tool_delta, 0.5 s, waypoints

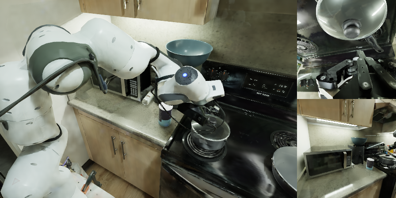R 297 499 629, 53 73 43, -63 0 77, 0. Camera 771, 0 58 82, 100 0 0

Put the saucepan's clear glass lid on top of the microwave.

R505498510499498499544
